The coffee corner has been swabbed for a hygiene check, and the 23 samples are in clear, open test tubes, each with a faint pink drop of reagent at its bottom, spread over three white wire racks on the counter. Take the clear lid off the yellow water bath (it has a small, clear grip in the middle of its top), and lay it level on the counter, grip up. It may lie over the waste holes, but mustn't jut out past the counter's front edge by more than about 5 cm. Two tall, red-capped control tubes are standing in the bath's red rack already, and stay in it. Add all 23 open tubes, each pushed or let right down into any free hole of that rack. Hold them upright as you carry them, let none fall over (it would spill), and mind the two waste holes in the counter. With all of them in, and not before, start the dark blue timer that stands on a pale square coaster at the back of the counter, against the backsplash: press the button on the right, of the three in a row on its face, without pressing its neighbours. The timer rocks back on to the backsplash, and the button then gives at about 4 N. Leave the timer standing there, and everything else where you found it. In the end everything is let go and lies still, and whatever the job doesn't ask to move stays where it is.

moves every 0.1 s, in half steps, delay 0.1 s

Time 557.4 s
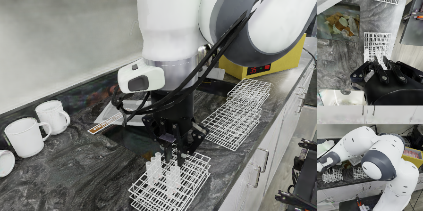C530 R505582337500600500584500446026e608459352

R504498502
R504498502
R504498502
R504498502
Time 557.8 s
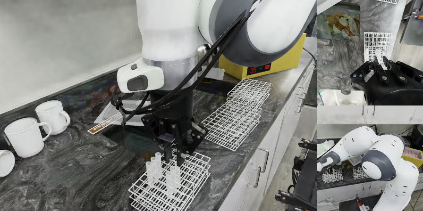C530 R505582337500600500584500445026e608459352

R504498502
R504498502
R504498502
R504498502
R504498502
R504498502
R504498502
R504498502
R504498502
R504498500
R508508503500504500500
R510516505500508500500
R510526505500508500500
R506532504500506500500
R500536502
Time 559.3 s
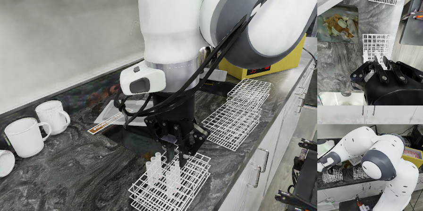C530 R507584338501600500583499444026e608459352

R494540500
R490538499
R488534499
R486528499
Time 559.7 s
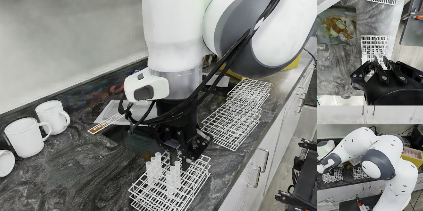C530 R508587338502600501582499443026e607460352

R486522499
R488518499
R488514501
R488514501
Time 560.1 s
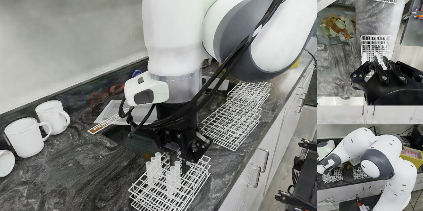C530 R508588338502600500582499443026e606460353

R490514501
R492512501
R496506500
hold
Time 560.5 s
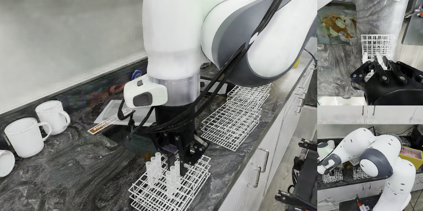C530 R507590338501600500582499442026e605461353

R498496498
R498496496
R498496496
R498496498
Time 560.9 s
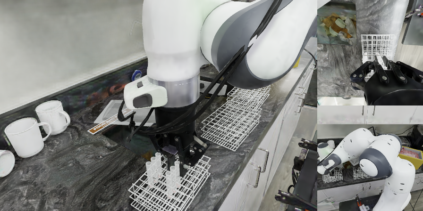C530 R506591338500600500582499442026e605461353

R498496500
R498496502
R500496502
hold
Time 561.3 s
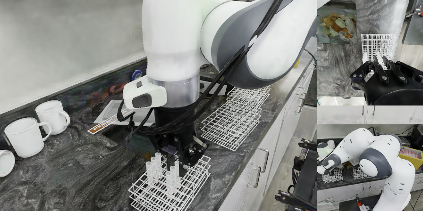C530 R506590338500600500582500442026e605461353

hold
hold
R502498500500500500473
R502498500500500500473
R502498500500500500477
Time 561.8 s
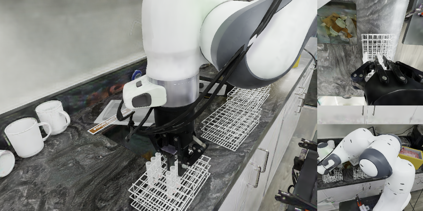C530 R506590338500600500582500442018e605461353

R502498500500500500486
R502498500500500500488
R502498500500500500488
R502498500500500500488
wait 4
R504482496
R503464492
R503444492
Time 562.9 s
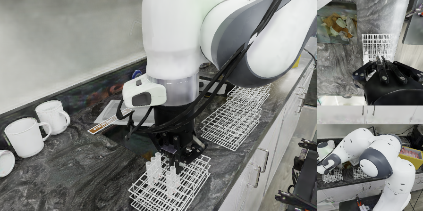C530 R506589338500600500582500442011e606460353

R503432490
R503426490
R503426490
R503428490
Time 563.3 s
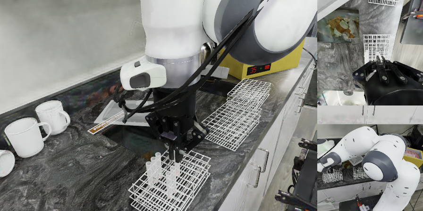C530 R506580338499600502581501442011e611458351

R501428490
R504406496
R508384501
R536392547496504498490
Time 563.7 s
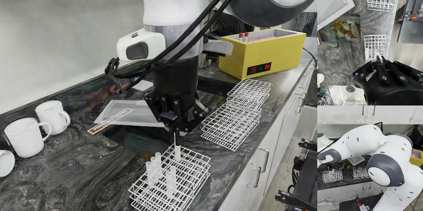C530 R506568338500600502581502441011e617456350

R563408592496514498490
R588440634496520500490
R606466653496522500490
R616482656496524500490
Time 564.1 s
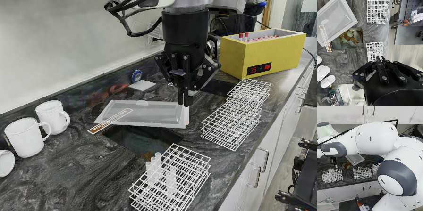C530 R513554351500600502575501434011e628453348

R622488651496524500490
R619488648494524502490
R617486646494522502490
R615484644496522502490
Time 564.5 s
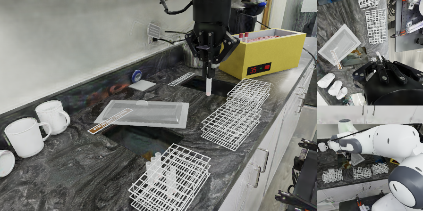C530 R530551377501600502565501424011e641452347

R613484644496522502490
R611484646498530502490
R611484650498536502490
R612486652500550500490
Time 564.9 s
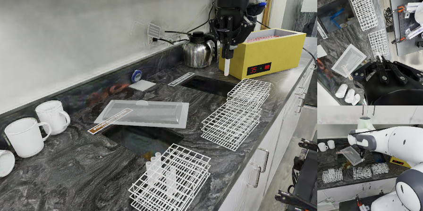C530 R546548400500600500551500414011e649452346

R610486652500562500490
R608486654500574498490
R604484655500580498490
R600480657500584498490
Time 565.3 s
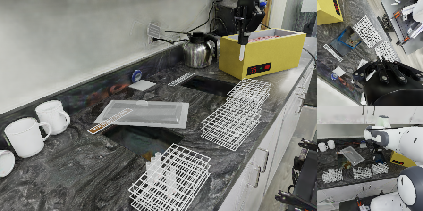C530 R563545423499600500521500402011e651452346

R596480661500584496490
R593482668498584496490
R591486672498586494490
R591488676498588494490
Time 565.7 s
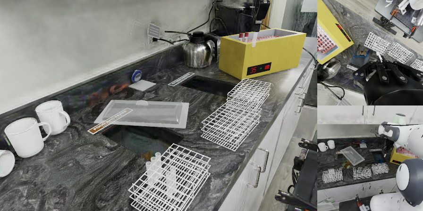C530 R580541445498600501477500403011e650452348

R591492678496590494490
R591494678496580494490
R589498678496570494490
R588500680496564496490
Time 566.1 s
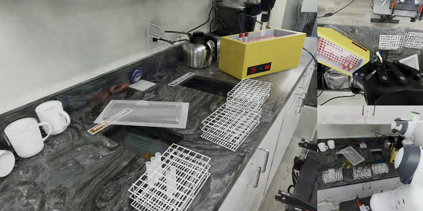C530 R596538469499600502438501421011e644452358

R586504680494560498490
R583506678494558498490
R581508678494556498490
R568532657496546498490
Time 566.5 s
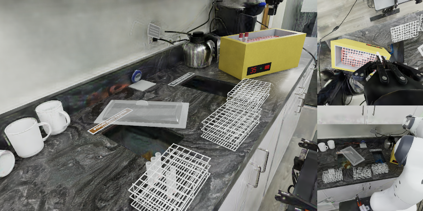C530 R612536491499600502417500444011e637455373

R552554637496538498490
R529576596496524498490
R511586563496514498490
R499580542498508498490
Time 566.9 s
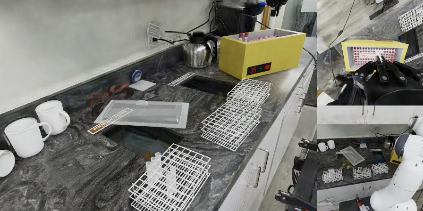C530 R621542507500600500408500460011e632461387

R494568533
R494554527
R496546522
R495540518
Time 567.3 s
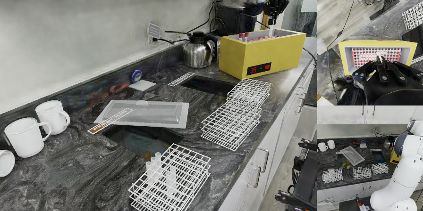C530 R621550509502600499407501462011e630464391

R495538516
R495534514
R495532512
R495530512
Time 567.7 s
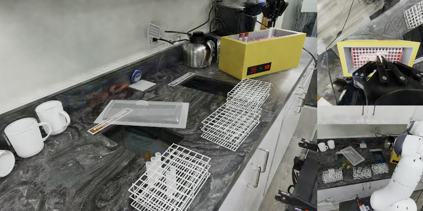C530 R621552510502600499407502462011e630464392

R495526512
R495524512
R495524512
R495524512
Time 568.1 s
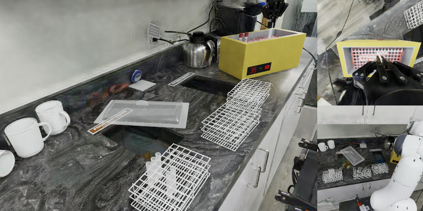C530 R621553510502600499407501463011e630464392

R497522510
R499514508
R500506506
hold
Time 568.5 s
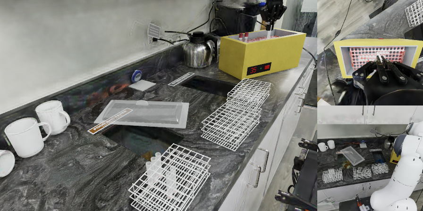C530 R620556511501600500407501463011e629465393

R500496502
R498494500
R498494500
R498494500
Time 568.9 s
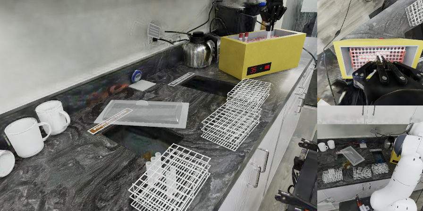C530 R621557511501600500407501464011e629465393

R500494500
R500494500
R502496500
hold
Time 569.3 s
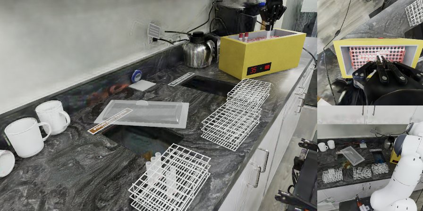C530 R620556512501600500407501464011e629465393

hold
hold
hold
hold
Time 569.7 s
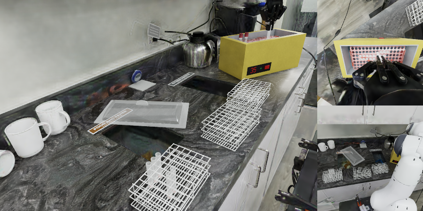C530 R620556512501600500407501463011e629465394

R498502498
R498504498
R498506498
R500510498
R500512498
R502516498
R502520498
R502524498
R502530500
R500534500
R500530502
R500530504
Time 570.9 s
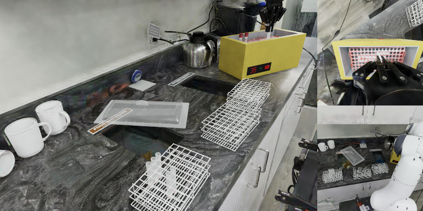C530 R620558511501600499407500463011e629466394

R500532502
R500532502
R500534502
R500534500
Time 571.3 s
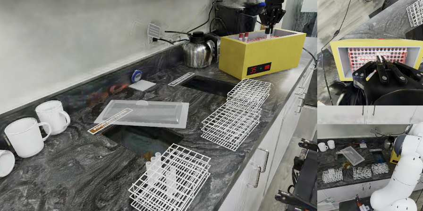C530 R620560511501600499407500463011e629466394

R500532500
R500532500
R500534500
R500532500
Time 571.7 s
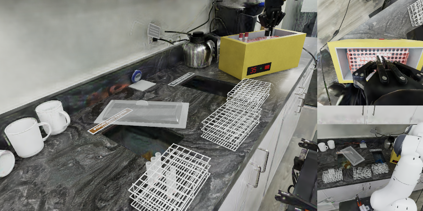C530 R620562511501600499407500463011e629466395

R500534502
R500534502
R500532502
R500528502
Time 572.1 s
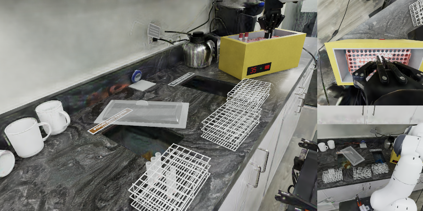C530 R620565511501600499407500463011e628467395

R500522502
R500518502
R500516502
R500514502
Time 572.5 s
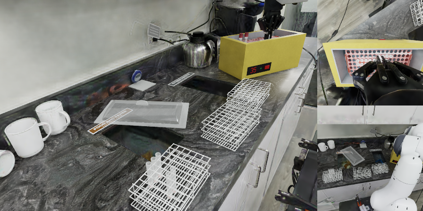C530 R620566511501600499407500463011e628467396

R500514502
R500508502
R500504502
hold
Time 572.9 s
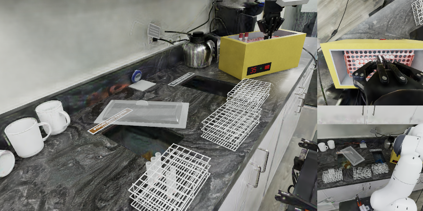C530 R620568511501600500407501463011e628467396

hold
hold
R500498500500498500515
R500498500500498500515
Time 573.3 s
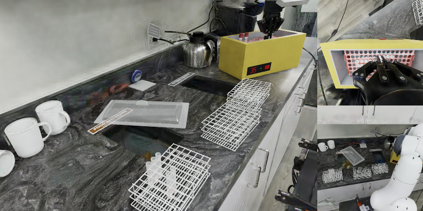C530 R620568511501600500407501463011e628467396

R500498500500500500515
R500498500500500500507
hold
hold
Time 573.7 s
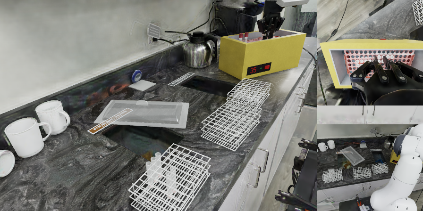C530 R620568511501600500407501462026e628467396

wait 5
R500472500
R500448500
R489406483
R479376461496496500500
R450390416496478498500
R427416379498458496500
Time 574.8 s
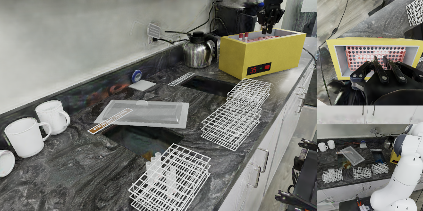C530 R617557510499600501408499460026e629465392

R406454347498446496500
R399480325498442496500
R400494317498442496500
R406498318500444496500
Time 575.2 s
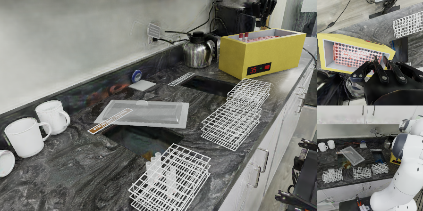C530 R601548493499600500421499439026e632458379

R409502322502450498500
R411508326504454498500
R411514330504460498500
R411520334506466498500
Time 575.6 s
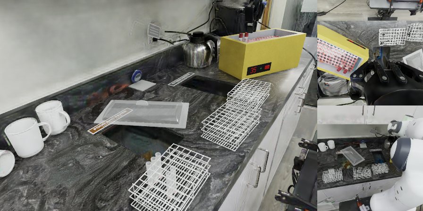C530 R583548468499600498439498421026e637453365

R412524338506470498500
R412524342506472498500
R412524344506474498500
R410524346506476498500
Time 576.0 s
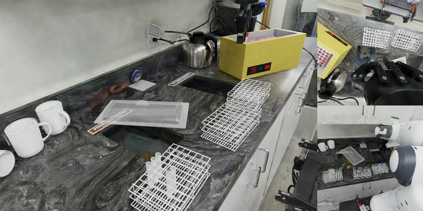C530 R567552444499600498455498411026e640452356

R408524346506478498500
R406524347504478500500
R405524349504474500500
R403524351502468500500
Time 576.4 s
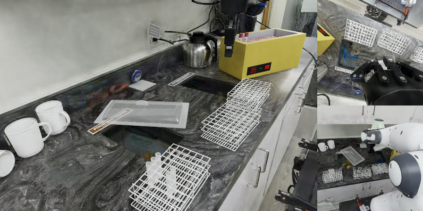C530 R550555420500600499469499405026e641452351

R401524353502452500500
R397526353502438500500
R393530356500426500500
R389532358500420500500
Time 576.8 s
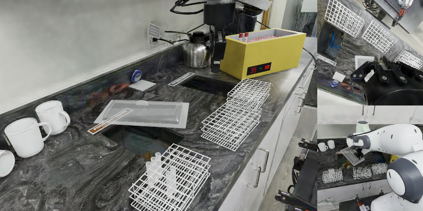C530 R535558396500600501496501400026e638452350

R383530362498418500500
R377528363498416498500
R376528365498418498500
R376528367500418498500
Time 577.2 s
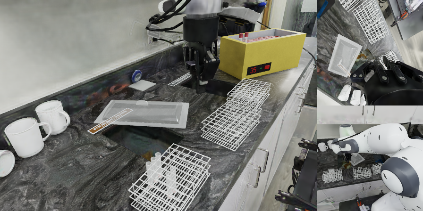C530 R520561373499600500537501407026e630453351

R383528382502424498500
R392528398502432498500
R408536419502440498500
R419544434502446498500
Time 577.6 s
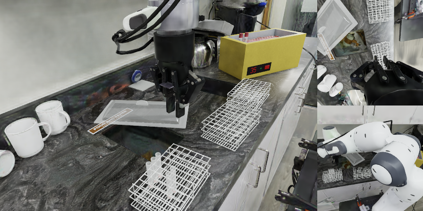C530 R505565353499600499569500428026e618455352

R439558458502464498500
R452568473502478498500
R467566488502490498500
R476558496502494500500
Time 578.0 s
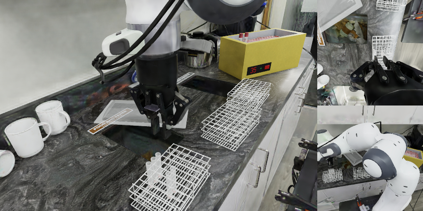C530 R498572345500600499581499441026e609459354

R482544499
R484534501
R488526503
R490522503
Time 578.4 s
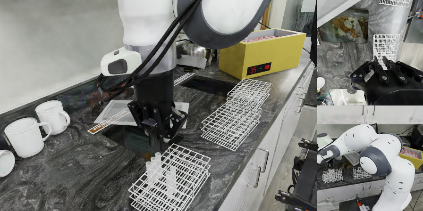C530 R497579345500600498581499442026e604461355

R492518503
R492516503
R492512503
R494510502
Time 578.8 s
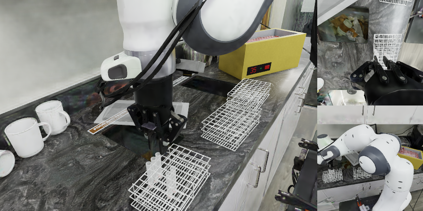C530 R497581345500600498581499442026e603462355

R494508502
R494506502
R494506502
R494506502
